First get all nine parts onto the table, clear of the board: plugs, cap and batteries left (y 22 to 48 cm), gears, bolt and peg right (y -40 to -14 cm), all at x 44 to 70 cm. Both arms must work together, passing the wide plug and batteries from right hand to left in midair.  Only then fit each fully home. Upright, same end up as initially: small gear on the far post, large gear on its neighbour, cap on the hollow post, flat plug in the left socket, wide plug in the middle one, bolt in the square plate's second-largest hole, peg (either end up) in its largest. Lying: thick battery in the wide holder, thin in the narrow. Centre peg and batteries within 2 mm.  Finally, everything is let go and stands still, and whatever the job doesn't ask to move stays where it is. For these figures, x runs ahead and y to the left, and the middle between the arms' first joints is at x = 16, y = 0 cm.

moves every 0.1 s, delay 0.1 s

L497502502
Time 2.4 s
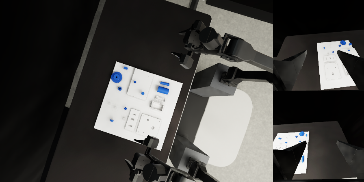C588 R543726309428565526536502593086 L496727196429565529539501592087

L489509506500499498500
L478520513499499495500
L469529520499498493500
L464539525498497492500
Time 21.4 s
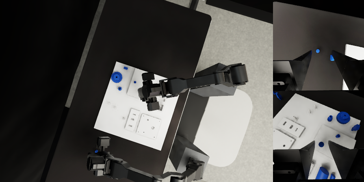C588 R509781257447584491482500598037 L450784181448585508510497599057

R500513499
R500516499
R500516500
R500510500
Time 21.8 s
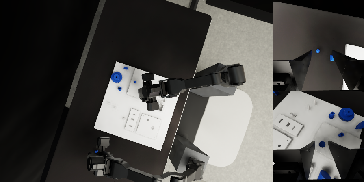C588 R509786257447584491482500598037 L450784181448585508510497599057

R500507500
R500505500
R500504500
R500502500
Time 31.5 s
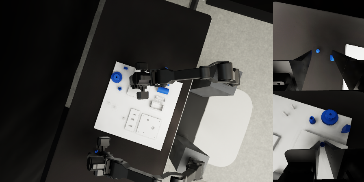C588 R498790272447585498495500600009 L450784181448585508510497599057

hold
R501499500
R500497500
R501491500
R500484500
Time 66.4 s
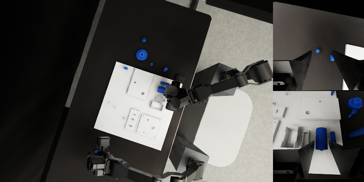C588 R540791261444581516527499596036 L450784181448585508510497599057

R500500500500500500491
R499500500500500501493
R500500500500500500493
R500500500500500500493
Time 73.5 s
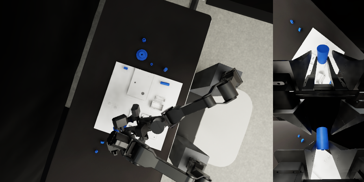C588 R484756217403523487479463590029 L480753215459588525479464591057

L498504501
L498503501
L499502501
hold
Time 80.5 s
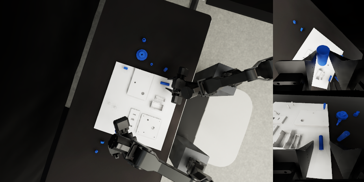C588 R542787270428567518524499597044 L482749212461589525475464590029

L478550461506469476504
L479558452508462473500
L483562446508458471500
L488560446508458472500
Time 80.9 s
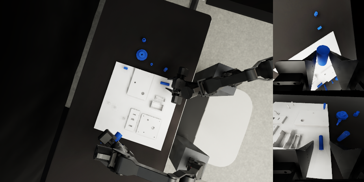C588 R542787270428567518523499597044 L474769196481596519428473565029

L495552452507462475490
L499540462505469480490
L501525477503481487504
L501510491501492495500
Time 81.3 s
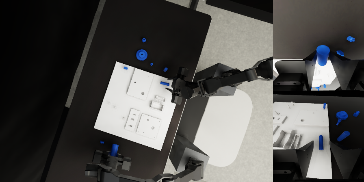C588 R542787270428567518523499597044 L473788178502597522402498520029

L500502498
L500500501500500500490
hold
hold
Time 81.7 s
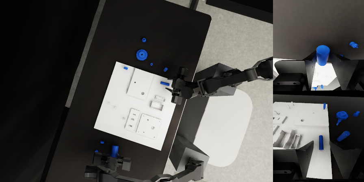C588 R542787270428567518523499597044 L473789177504597523401500517029

L500500500500500500504
L500505501501501500500
L499509501502501500500
L500510500
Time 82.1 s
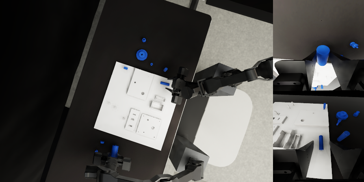C588 R542787270428567518523499597044 L473790177504597523401500517029

L500508500501500499490
L500504500
L500502500500500500504
L500502500500500500514
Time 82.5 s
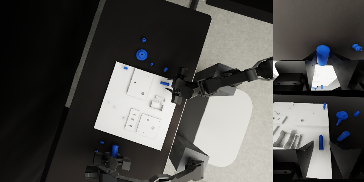C588 R542787270428567518523499597044 L473792177504597525401500517029

L500501500500500500514
L500501500500500500509
hold
hold
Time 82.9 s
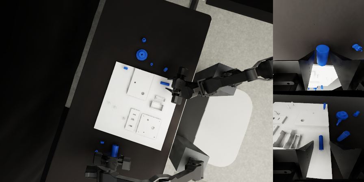C588 R542787270428567518523499597044 L473793177504597525401500517041

hold
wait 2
L501486500
L501473500
L502469507498506505500
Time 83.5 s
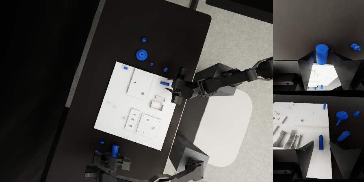C588 R542787270428567518523499597044 L473790177504597525401500517041

L504473515497512509500
L502486512498510506500
L500496504500503502500
hold
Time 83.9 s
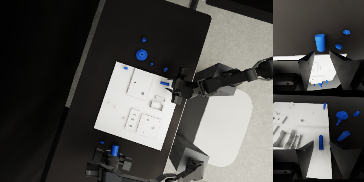C588 R542787270428567518523499597044 L474781181499597522404493528041

hold
hold
hold
hold
R500506500500500500487
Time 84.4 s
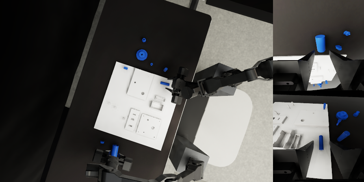C588 R542787270428567518523499597044 L474782181499597523404493527041

R500511501500501500487
R501513500500501500495
R500509500500501500506
R501507501
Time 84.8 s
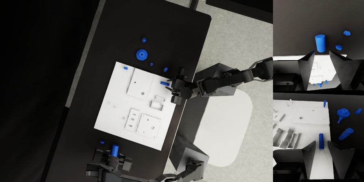C588 R542791270428567518524499597032 L474781181499597523404493527041

R500505500
R501504501
hold
R500501500500500500477
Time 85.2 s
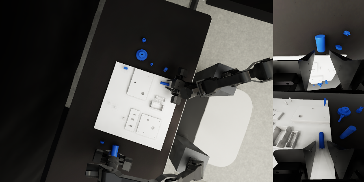C588 R542792270428567518524499597030 L474781181499597523404493527041

R500501500500500500477
R500500500500500500490
hold
hold
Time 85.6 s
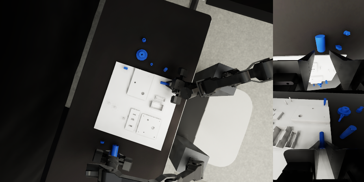C588 R542793270428567518524499597011 L474781181499597523404493527041

hold
R500499500
R500497500
R500495500
R499493500
R493485495501498502490
R487478489502497503490
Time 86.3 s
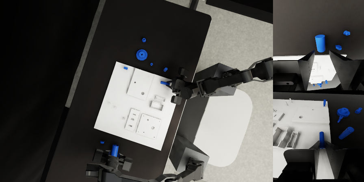C588 R542790270428567518524499597011 L474781181499597523404493527041

R491484492502498502490
R497494497
hold
hold
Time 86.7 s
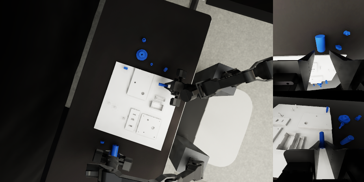C588 R539786268426565518521498598011 L474781181499597523404493527041

hold
L500496504499504502500
L500485516497514509500
L500472533495526517500
L502459546493536524500
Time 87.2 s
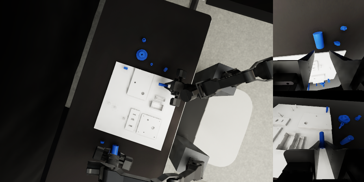C588 R539786268426565518522497598011 L474777185494598521409486539041

L507451552492541528500
L512448553491541530500
L516452548491537528500
L516460538493529522500
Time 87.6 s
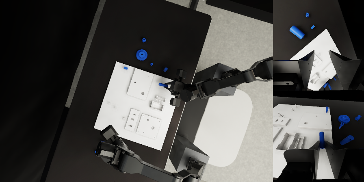C588 R539786268426565518522497598011 L476758206469593522454465582041

L511475522496517514500
L505490508498507506500
hold
hold
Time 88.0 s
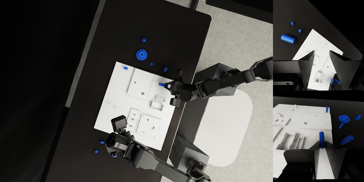C588 R539786268426565518522497598011 L480749214459587526479463591041

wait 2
R496497498500499501490
R486492492501496502490
R472484483503493505490
R459477474505490507490
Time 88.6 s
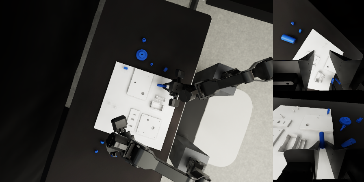C588 R535784266424563516519497598011 L480749214459587526479464591041

R451472466507487509490
R445469460508486511490
R442468455509485512490
R442468452509485513490
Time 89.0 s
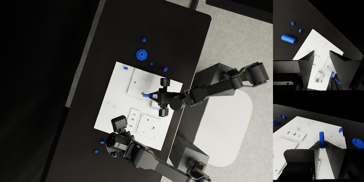C588 R515773251415552507502489599011 L480749214459587526479464591041

R445469450510485514490
R450472450510486514490
R456475453510488513490
R464480458509490512490
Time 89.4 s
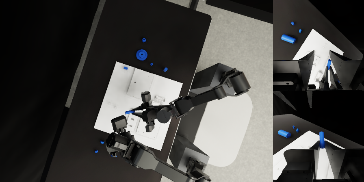C588 R494762231407535495485474595011 L480749214459588526479464591041

R472484465507493511490
R480488474505495508490
R489493484503497505490
R496497494
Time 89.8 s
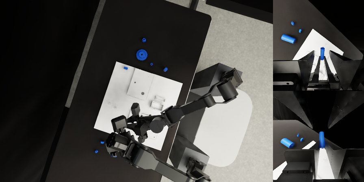C588 R484757218404524488480464591011 L480749214459588526479464591041

hold
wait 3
L499503501
L498505501
L499505502
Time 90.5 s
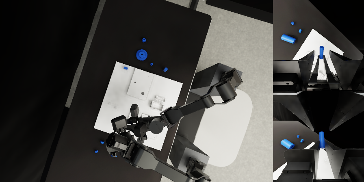C588 R483757217403522487479463591011 L480750214459588525479464591041

L499504501
L499504501
L499505501
L498504502
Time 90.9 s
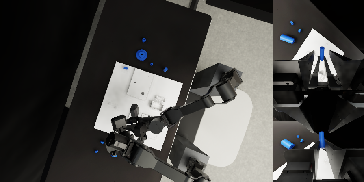C588 R483757217403522487480463591011 L479752215459588525479464591041

L498504502
L498504502
L499504501
L499504501
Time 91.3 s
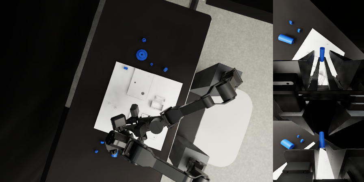C588 R483757217403522487480463591011 L479754215459588525479464591041

L498504502
L498503501
hold
hold
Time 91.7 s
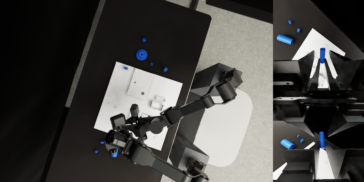C588 R483757217403522487479463591011 L478755216459588525479464591041

L500500501500500500466
L500500501500500500466
L500500500500500500480
hold
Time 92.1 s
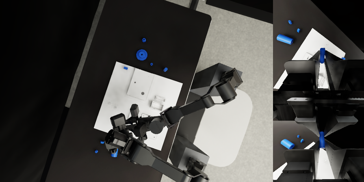C588 R483757217403522487479463591011 L478755216459588525479464591011

hold
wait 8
R500501499500500500516
R500500500500500500516
R499500500500500500516
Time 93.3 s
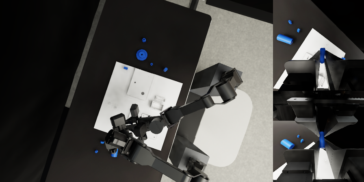C588 R483757218403522487479463591020 L478755216459588525479464591011

hold
hold
hold
hold
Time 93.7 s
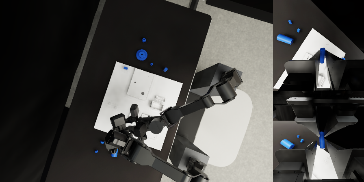C588 R483757217403522487479463591027 L478755216459588525479464591011

hold
R509493501 L503494498
R518485502 L506487496
R522484504 L508483494
R522484504 L508483495
R513491503 L505490497
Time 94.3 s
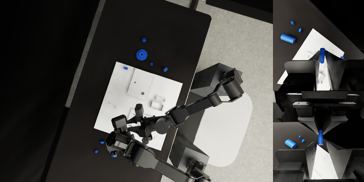C588 R489751218403522487479463590027 L480750214459588525479464591011

R505497501 L502497499
hold
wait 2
R496507511499502498500
R487518536496507494500
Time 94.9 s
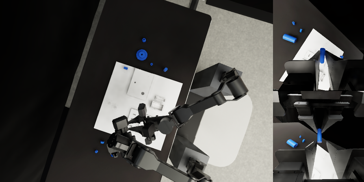C588 R491750219403522487479463591027 L481749214459588525479464591011

R479535569491515488500
R478549597487521484500
R486556614484525482500
R497556618482528483500
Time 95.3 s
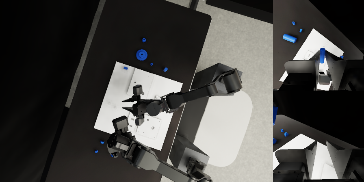C588 R484764249408538505497478597027 L481749214459588525479464591011

R508552607482527486500
R514541585484522489500
R512526552490514493500
R506510519496505497500
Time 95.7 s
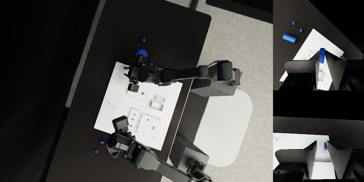C588 R487783288422557525529498596027 L481749214459588525479464591011

R501502502
hold
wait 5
L497512489498499496490
L493541461492496488490
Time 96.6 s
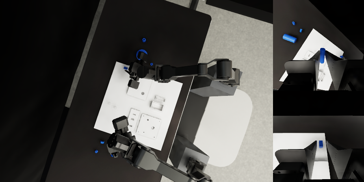C588 R488784291423559526531499595027 L481749213459588525479465591011

L496575426486493477490
L510594404485492468490
L527589402489492466490
L536571420495493470490
